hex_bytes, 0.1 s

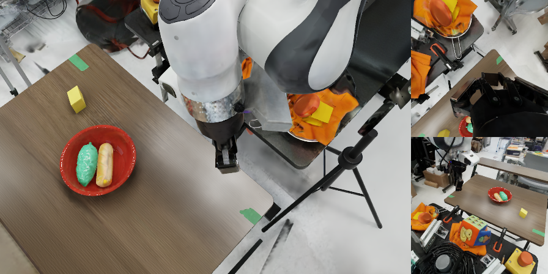R 34 600 254, 17 98 -12, 5 -13 -99, 43. Camera 686, -2 90 44, 100 2 0

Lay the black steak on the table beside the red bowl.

76586580581781785EF8E
